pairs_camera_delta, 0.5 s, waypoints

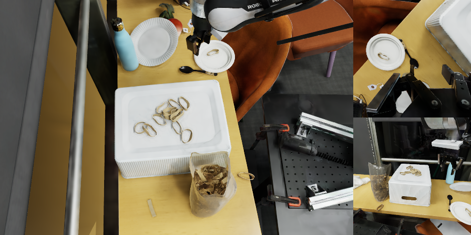R 83 -238 959, 1 44 90, -61 71 -34, 60. Camera 985, -1 -44 -90

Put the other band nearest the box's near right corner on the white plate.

position x=-35 y=+78 z=-40 rotation rx=-0.4 ry=-12.8 rz=-26.2 grip=-1
